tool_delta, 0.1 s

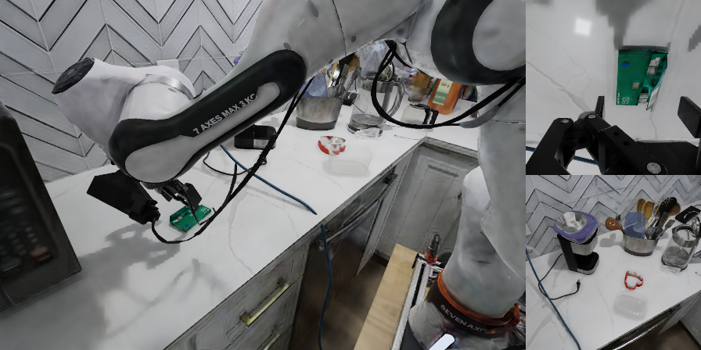R -167 393 490, 22 91 36, -87 1 50, 76. Camera 458, 3 53 85, 100 -5 0

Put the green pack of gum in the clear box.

R519504517500501501501
